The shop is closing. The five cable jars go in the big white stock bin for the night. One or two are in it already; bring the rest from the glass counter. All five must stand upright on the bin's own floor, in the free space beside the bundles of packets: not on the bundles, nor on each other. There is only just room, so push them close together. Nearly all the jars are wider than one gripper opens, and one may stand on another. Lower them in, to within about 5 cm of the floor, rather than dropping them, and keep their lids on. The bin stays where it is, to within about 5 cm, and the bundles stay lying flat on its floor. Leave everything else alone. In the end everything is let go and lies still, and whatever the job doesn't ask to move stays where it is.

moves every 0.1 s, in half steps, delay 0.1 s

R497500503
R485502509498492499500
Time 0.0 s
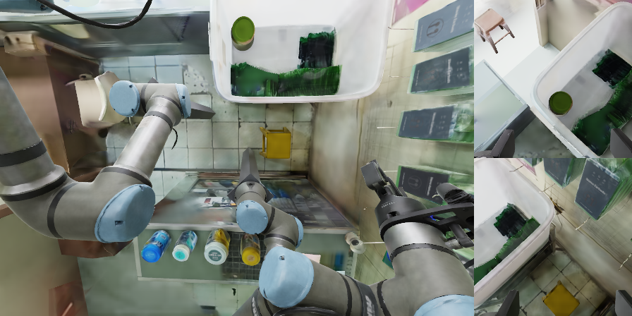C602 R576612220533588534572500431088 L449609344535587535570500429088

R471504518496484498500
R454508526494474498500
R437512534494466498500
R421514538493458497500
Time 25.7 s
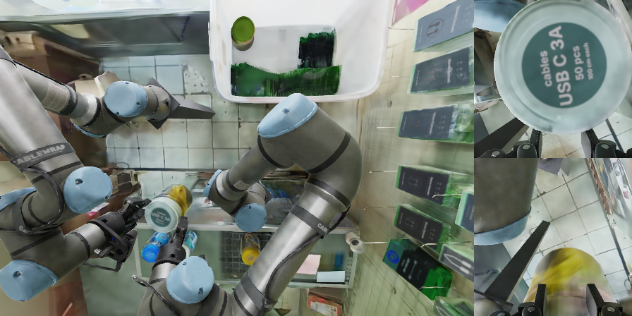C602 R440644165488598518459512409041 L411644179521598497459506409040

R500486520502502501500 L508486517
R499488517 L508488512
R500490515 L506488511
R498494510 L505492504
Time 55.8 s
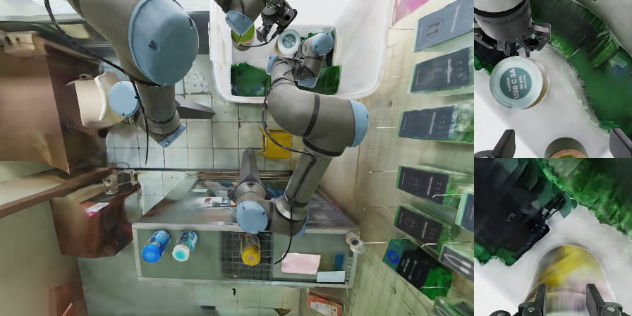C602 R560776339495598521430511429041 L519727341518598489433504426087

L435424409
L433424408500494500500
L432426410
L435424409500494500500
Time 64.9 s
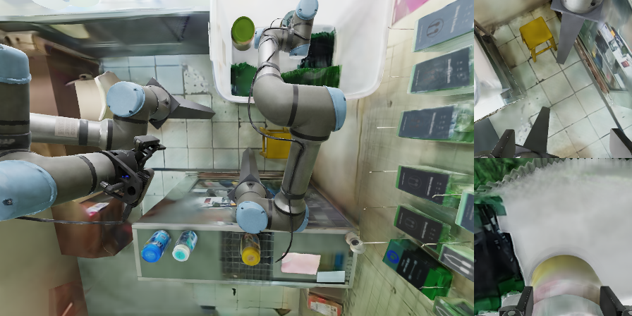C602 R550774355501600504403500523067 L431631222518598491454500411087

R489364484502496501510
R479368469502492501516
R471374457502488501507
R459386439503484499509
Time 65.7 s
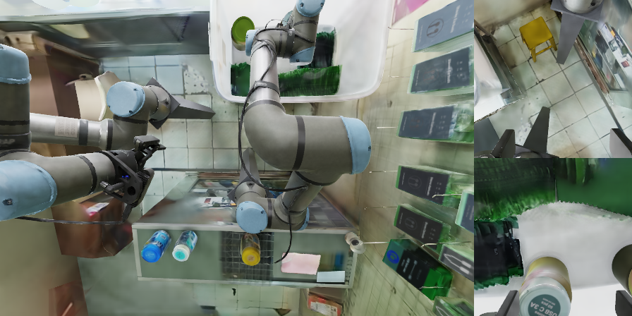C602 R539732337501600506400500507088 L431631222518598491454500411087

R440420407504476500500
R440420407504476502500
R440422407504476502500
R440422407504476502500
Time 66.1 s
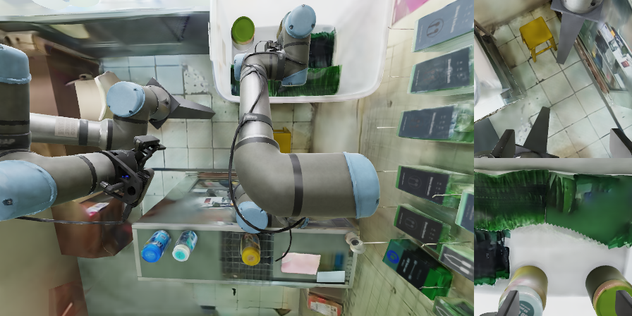C602 R528719320499600508400500492088 L431631222518598491454500411087

R440422407504474500500
R440422407504474500500
R440422407503474499500
R438422406502476501500
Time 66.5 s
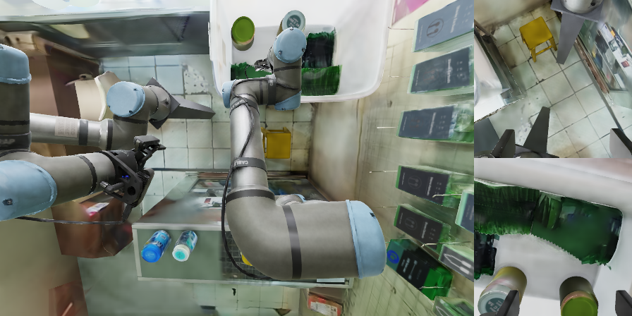C602 R518705303498599510403500476088 L431631222518598491454500411087

R441422405504476502500
R441424405504476502500
R441424405504476502500
R439424404504476502500
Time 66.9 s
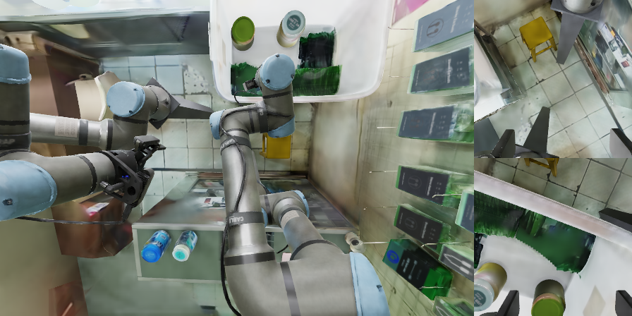C602 R507691285496599511408500462088 L431631222518598491454500411087

R439424404504476502500
R441424405504474502500
R441426405504474502500
R442426403504474502500
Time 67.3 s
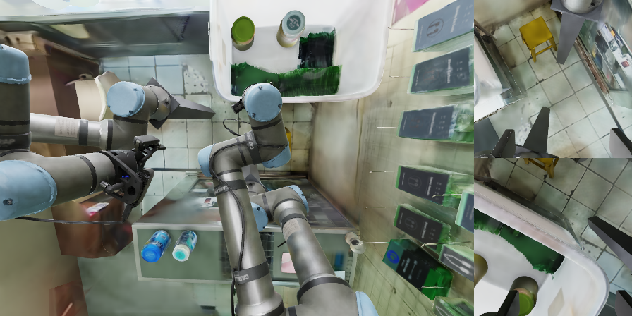C602 R496678268493599512415500448088 L431631222518598491454500411087

R441426405502476501500
R441424405501476503500
R441426405501476503500
R441424405503476503500
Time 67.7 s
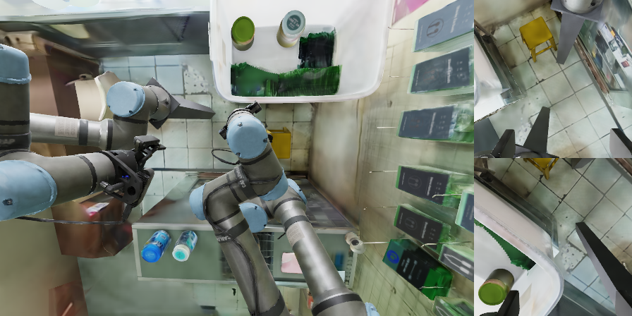C602 R485664250490599512424500435088 L431631222518598491454500411087

R441424405504476502500
R441424405504476502500
R441424405503476503500
R443424406503476503500
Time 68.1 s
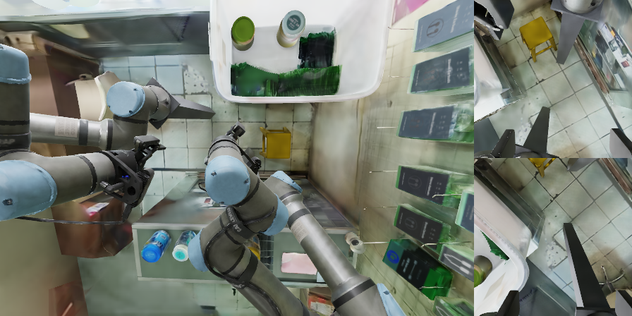C602 R475651233487598511435500424088 L431631222518598491454500411087

R443424406503476503500
R450434415503478503500
R456442426501480503500
R464454441501484503500
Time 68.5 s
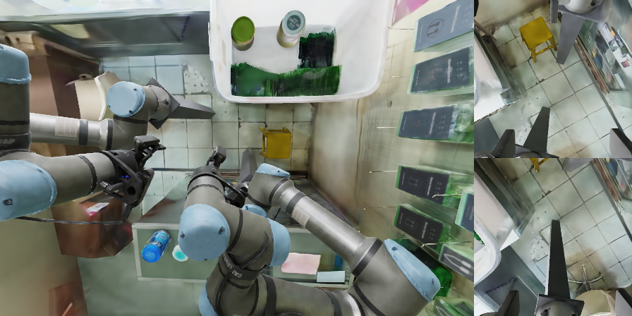C602 R465638216484598510447500415088 L431631222518598491454500411087

R469458450502488501500
R480472465502492501500
R486480477
R495492491
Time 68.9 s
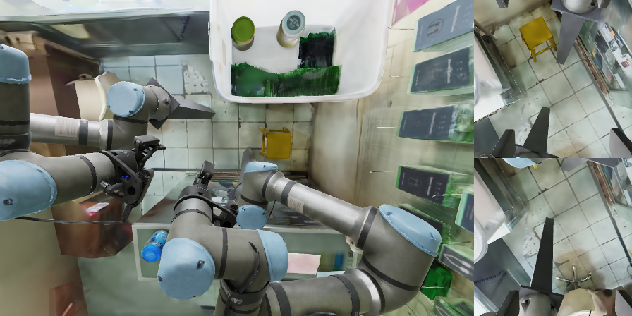C602 R459632208483598510453501412088 L431631222518598491454500411087

R499496497
hold
hold
hold
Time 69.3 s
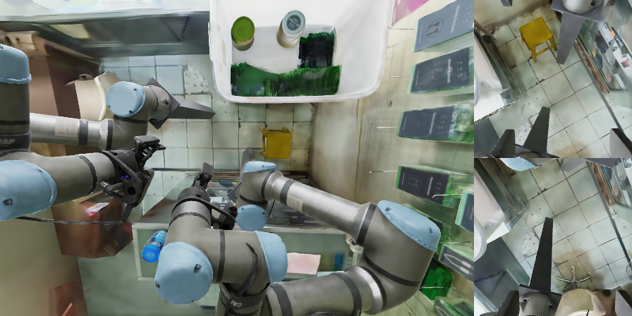C602 R459631207482598510453501411088 L431631222518598491454500411087

R482490486499498502500
R446468455496496500500
R416448422492494499500
R424452424493494497500
R463476455
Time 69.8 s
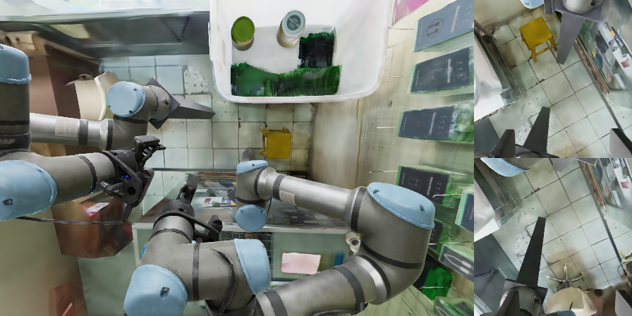C602 R449625198482598506456498410088 L431631222518598491454500411087

R490494487
hold
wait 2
R489502495
R457506484
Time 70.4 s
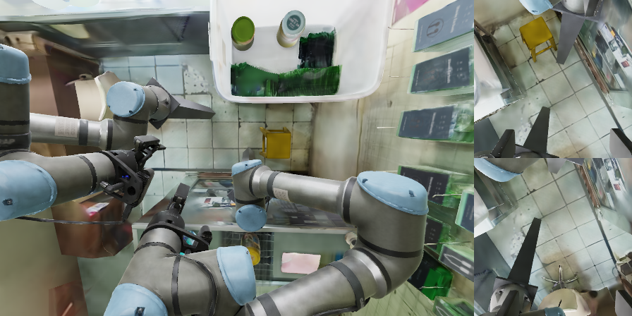C602 R446623195483598505457497410088 L431631222518598491454500411087

R411512464
R368524438500498500500
R336538405
R315556370498496499500
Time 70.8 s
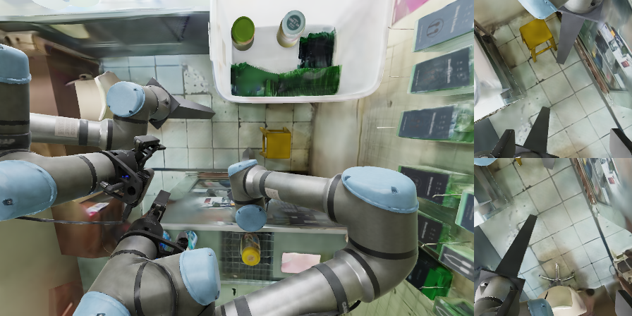C602 R429626187482598505457497410088 L431631222518598491454500411087

R307578332499496497500
R313602297501494498500
R334624265500494500500
R403586342
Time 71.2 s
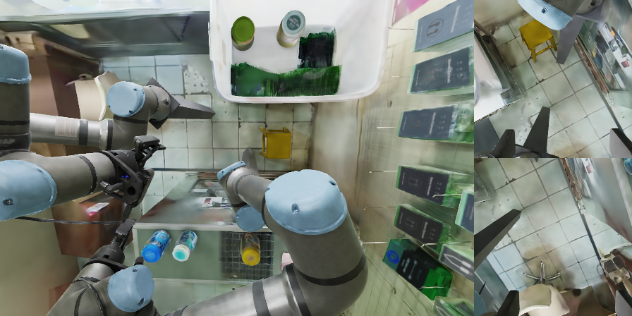C602 R395641155483598504460497408088 L431631222518598491454500411087

R423598331
R437622303499498502500
R448610323
R475614332502496501500
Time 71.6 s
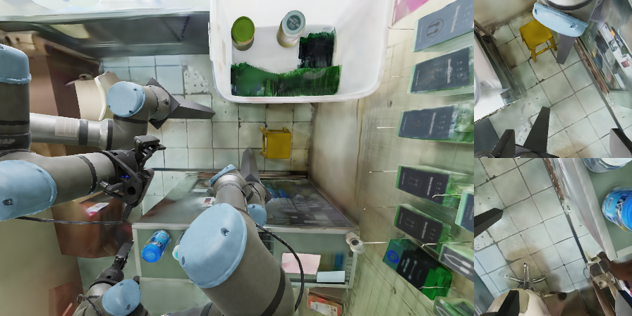C602 R379661121482598503462496408088 L431631222518598491454500411087

R493628320502496501500
R507674268501494503500
R528656305
R537636344499498502500
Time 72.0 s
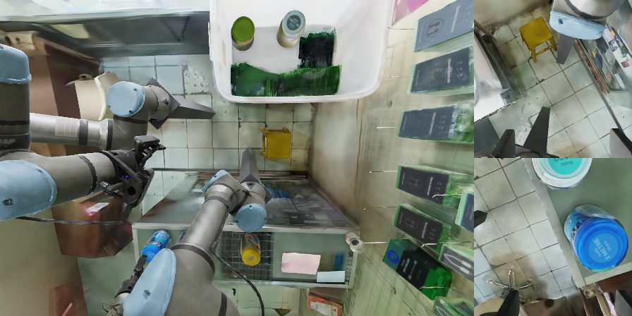C602 R378686087481598503464496407088 L431631222518598491454500411087

R538604386
R526564430499498502500
R513528471
R502508494
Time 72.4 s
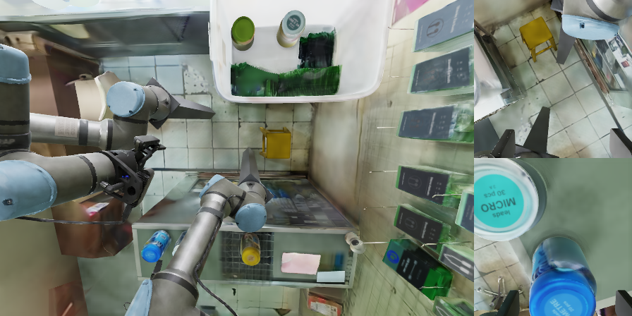C602 R384703067480598503465495406088 L431631222518598491454500411087

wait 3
L502502496
L506502485
L512504468
L514506447498500504500
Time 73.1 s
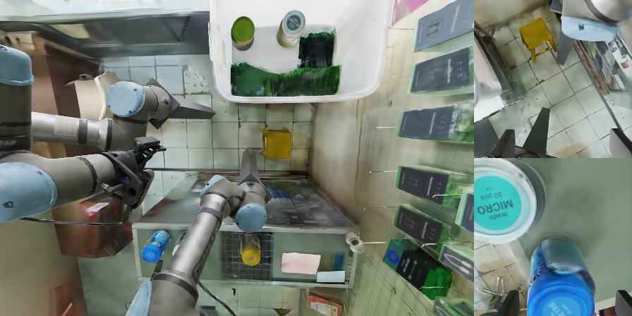C602 R384704067480598503466495406088 L432631220518598490454500411087

L513510425
L509516404498500506500
L498524384
L484532367498500506500
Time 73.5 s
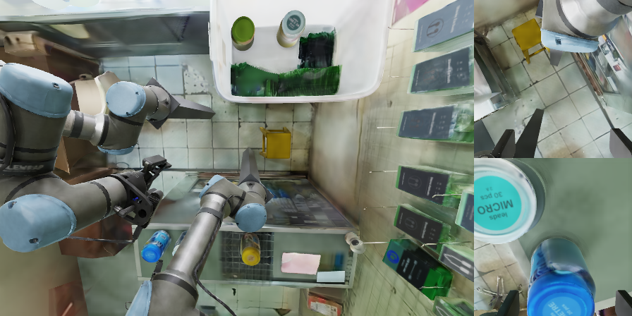C602 R384704067480598503466495406088 L434633206516598489454498411087

L462542351
L439552343498500506500
L414562341
L392568347500498504500
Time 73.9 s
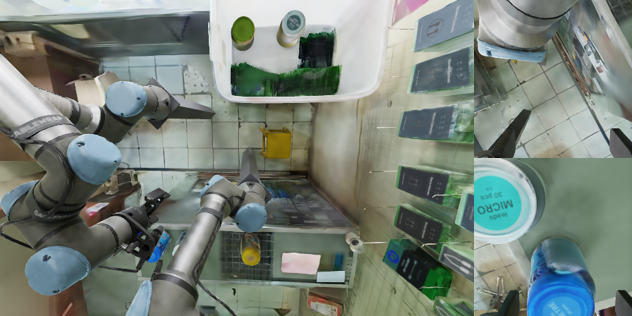C602 R384704067480598503466495406088 L426641179513598488454495412087

L372574358
L360574374498500504500
L355574396
L361568418
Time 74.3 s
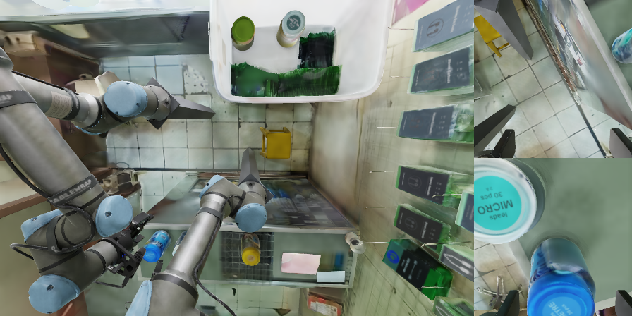C602 R384704067480598503466495406088 L403654154511599488454494411087

L378560441
L405548459
L440530476
L474514489
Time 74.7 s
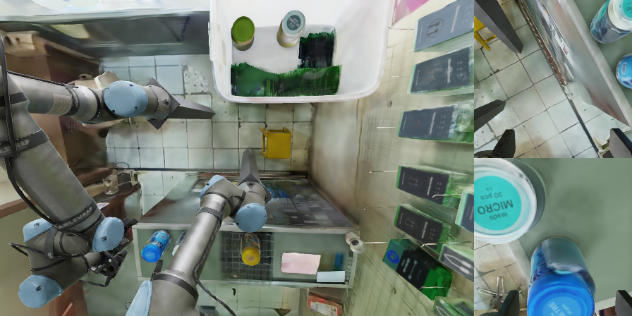C602 R384704067480598503466495406088 L382664143511599487454494412087

L494502498
hold
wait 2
L499502487
L493508456499498502500
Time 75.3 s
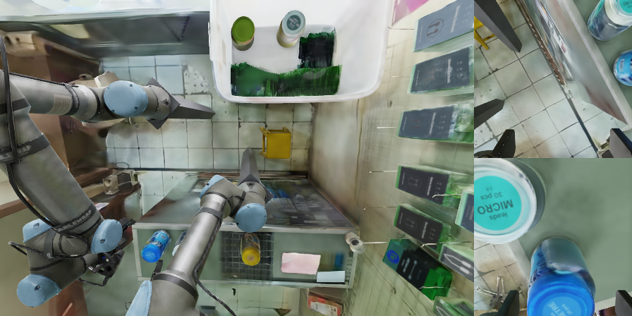C602 R384704067480598503466495406088 L380665143511599487454494412087

L482518411499494502500
L467534370500492504500
L454554340500492504500
L442576322499492506500
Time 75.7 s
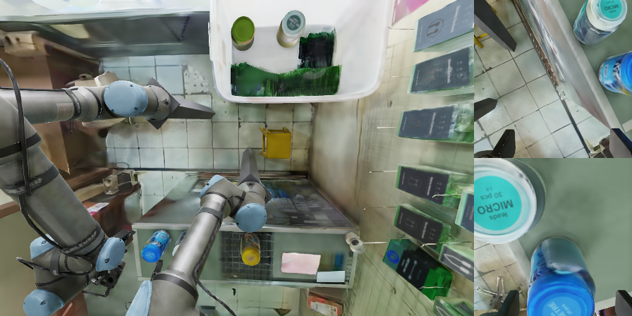C602 R384704067480598503466495406088 L376669125510599487457493410087

L430598319500492504500
L423616331500490504500
L420624352500492504500
L426620379498492504500
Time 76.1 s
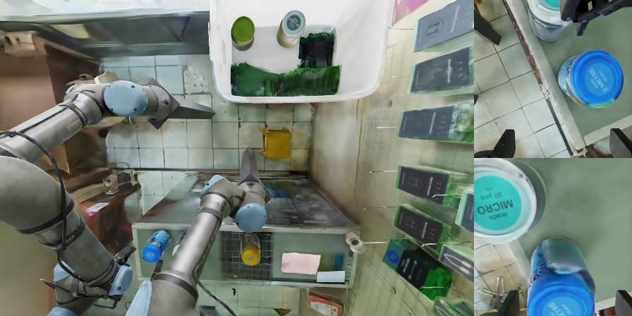C602 R384704067480598503466495406088 L363687094508599488462491408087

L439602410501494503500
L459570448
L484532478
L497510497
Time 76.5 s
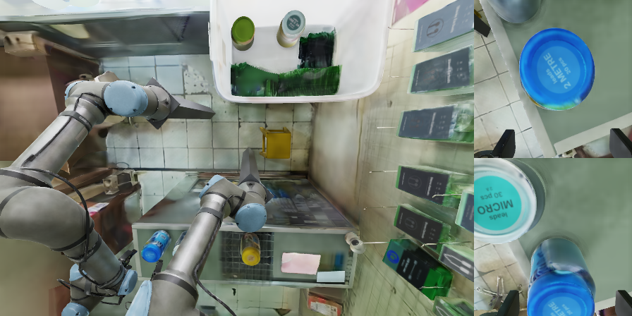C602 R384704067480598503466495406088 L353703079507599488466491407087

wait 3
R498506499 L500510500
R496514500 L503518499
R493524501 L503526499
R492530503 L503532499
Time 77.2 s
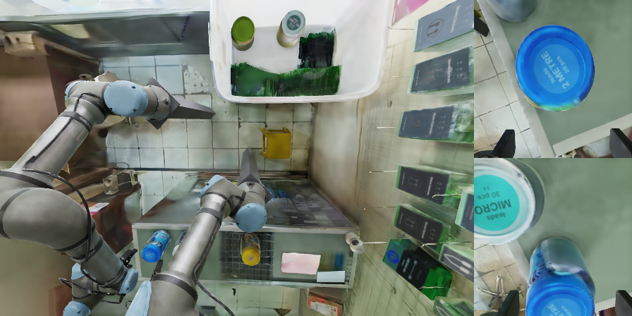C602 R384705067480598502466495406088 L353705078507599488466491407087

R493532501 L503534499
R495532502 L505534498
R497522501 L504522500
R499520502 L504522500
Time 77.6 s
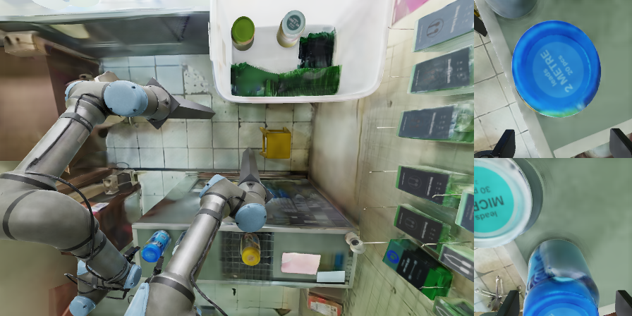C602 R382711067480598502466495406088 L354710078507599488466491407087

R500518500 L502522501
R499524502 L502526501
R500522500 L500522500
R500520500 L500520500
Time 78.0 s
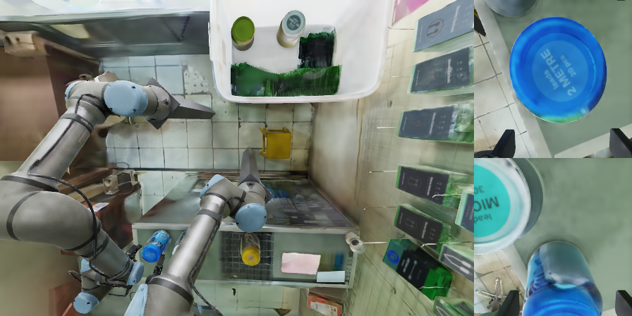C602 R382714067480598502466495406088 L354714078507599488466491407087

R500516500 L502520501
R500512500 L502514501
R500512500500500500485 L501514503500500500485
R500512500500500500485 L500512500500500500485
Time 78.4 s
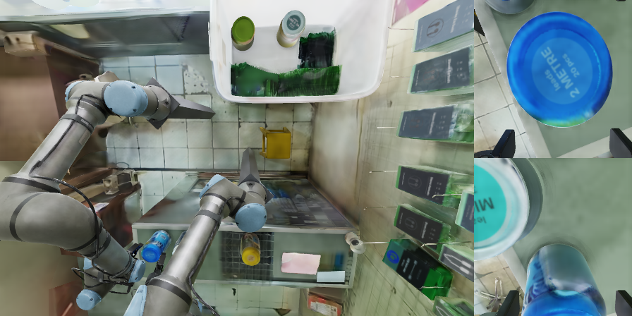C602 R382717067480598502466495406087 L354716078507599488466491407087

R502512501500500500486 L502514501500500500486
R502512501 L500514500
R500510500 L500512500
R500510500 L502512501
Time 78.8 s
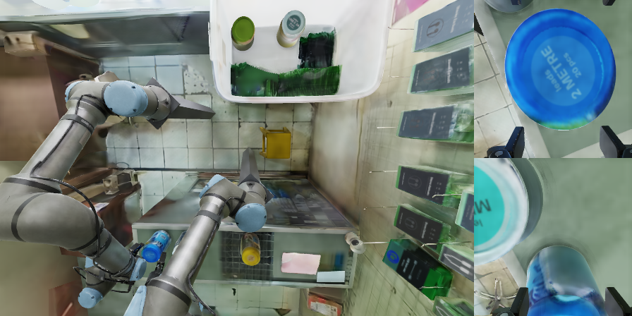C602 R382719067480598502466495406073 L354718078507599488466491407072

R500508500 L501510503
R500506500500500500482 L502508501500500500482
R497506501501500498482 L502508501500500500482
R497504501501500498483 L503506499500500500482
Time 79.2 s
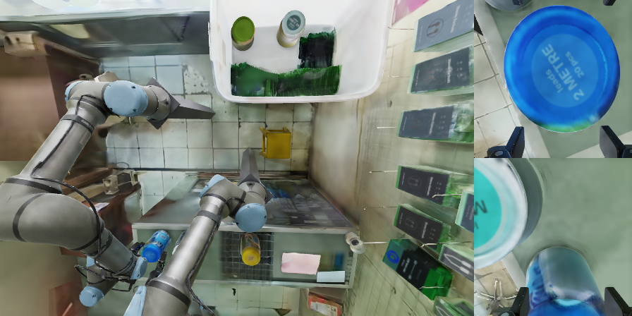C602 R382720067480598502466495406064 L354720078507599488466491407065

L504504500
R497500501 L507502499
R497498501 L507502499
R495498502 L505502498
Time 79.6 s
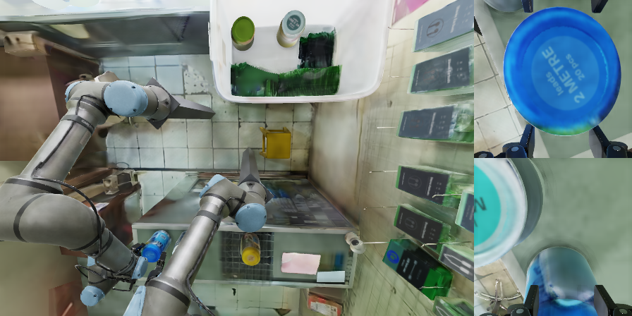C602 R382720067481598503465496406055 L354720078507599488466491407054

R496498500 L505500498
R495498502 L505500498
L505498498
R499498502500500500493 L503498499500500500493
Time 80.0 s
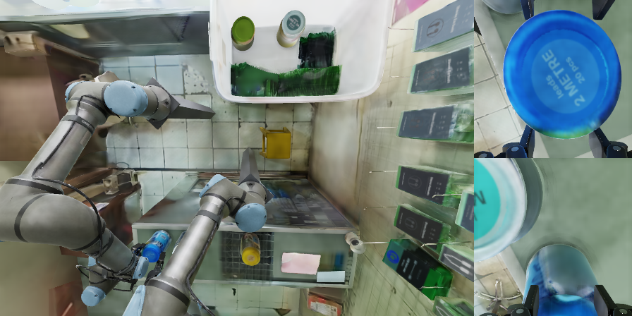C602 R381720068481598503465496406055 L355720078507599488466491407054

R500498500500500500493 L503496499500500500493
R500496500500500500486 L503496499500500500486
R498494499499500502493 L504494500500500500492
R498494499499500502493 L504494500500500500493
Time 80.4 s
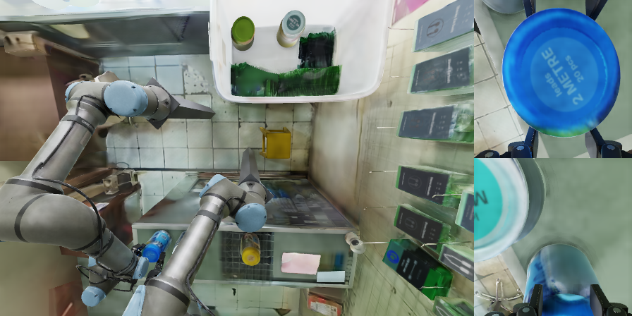C602 R381720068481598503466496406044 L355720078506599488465491407044

R498490499 L507494499
R496492500 L505494498
R497492501 L505494498
R498494499 L505494498
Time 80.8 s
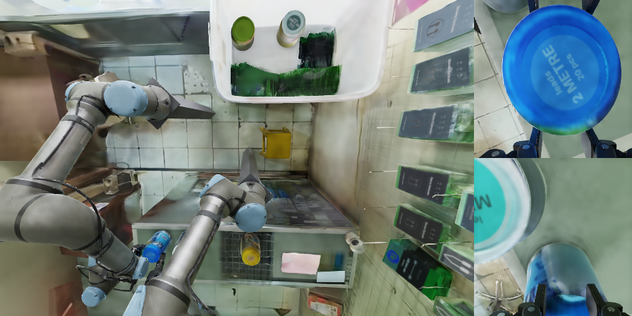C602 R382720068481598503466496406041 L355720078506599488465491407040

R498494499 L505494498
R498496499 L505494498
R498496499 L505494498
R494494499 L509492495
R487494499 L511488494
R487486499 L509480493
R489478500 L511474494
R493460501 L513458495
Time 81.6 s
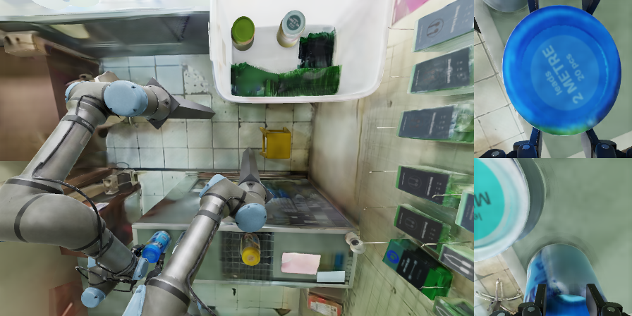C602 R382719068481598503466496406041 L355719078506599489465491407040

R494448499 L513446495
R492442499 L513440495
R492444499 L513442495
R492456499 L513454495
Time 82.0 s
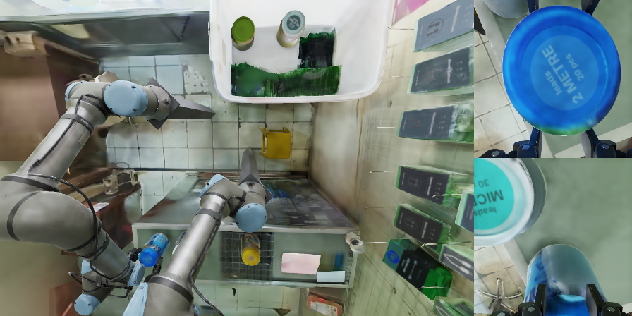C602 R382711068481598503466496406041 L355711078506599489465491407040

R493468501 L513466495
R493482501 L513482495
R493488501 L513486495
R492492499 L513492495
